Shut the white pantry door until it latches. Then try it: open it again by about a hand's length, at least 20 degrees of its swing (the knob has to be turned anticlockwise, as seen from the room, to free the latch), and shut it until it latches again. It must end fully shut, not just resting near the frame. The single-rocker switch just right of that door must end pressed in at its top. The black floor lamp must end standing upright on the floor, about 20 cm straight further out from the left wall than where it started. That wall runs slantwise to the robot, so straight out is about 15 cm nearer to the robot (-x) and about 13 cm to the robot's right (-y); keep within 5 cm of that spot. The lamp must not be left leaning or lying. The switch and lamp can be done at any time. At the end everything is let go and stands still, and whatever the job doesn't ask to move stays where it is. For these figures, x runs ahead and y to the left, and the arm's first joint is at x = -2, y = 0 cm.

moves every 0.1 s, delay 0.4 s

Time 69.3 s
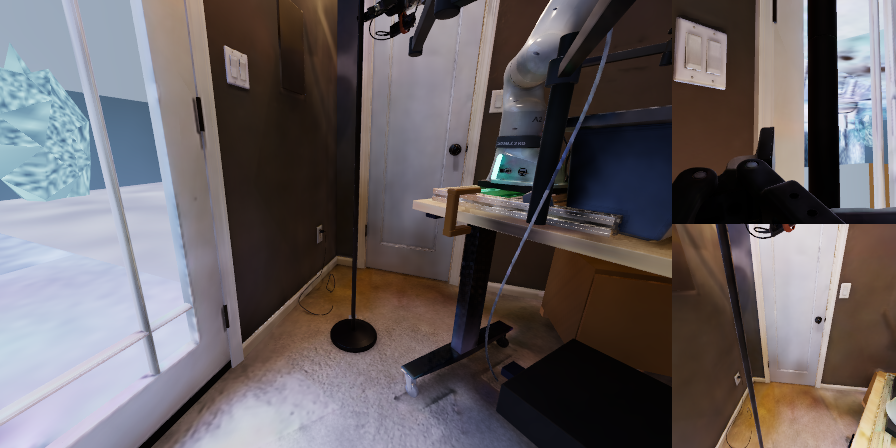C516 R522387528420545461544502410070e662363471

R487501496498502500500
R489500497498502500500
R491500498497502500500
R493500499498502500492
R494500500498502500492
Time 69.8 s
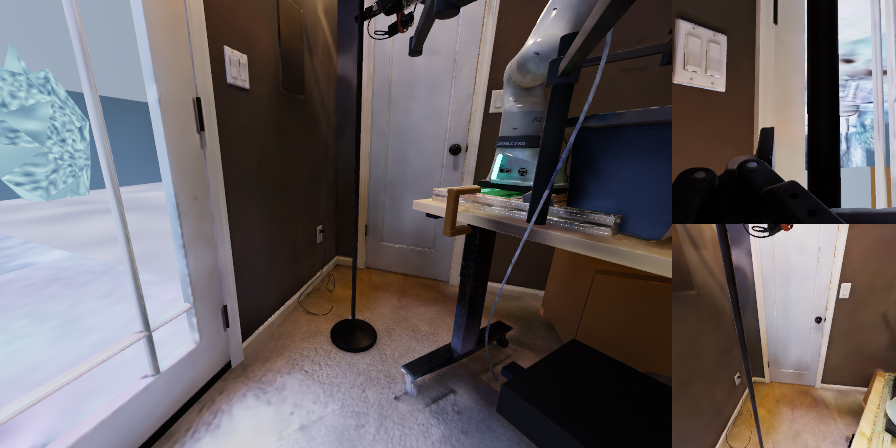C516 R520388526420546462544502410070e662363471

R494500500498502499494
R495500500
R495500500
R497500500
hold
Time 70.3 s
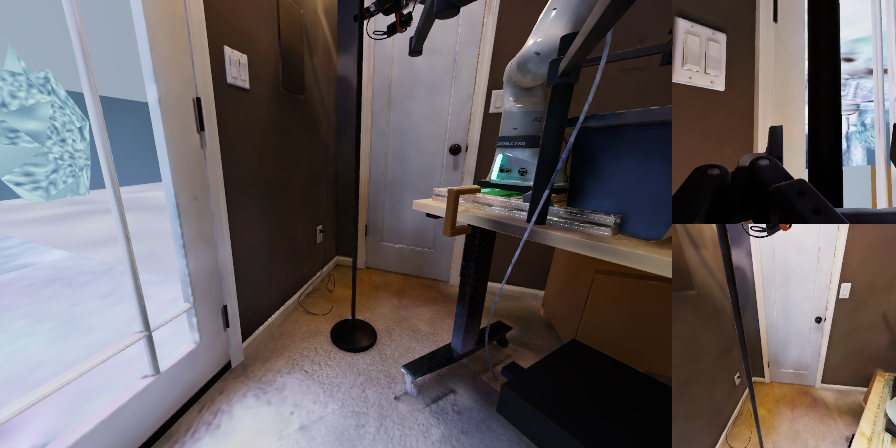C516 R519388526420546462544502410061e661363471

hold
hold
hold
R500499501500500501460
R500499501500500501460
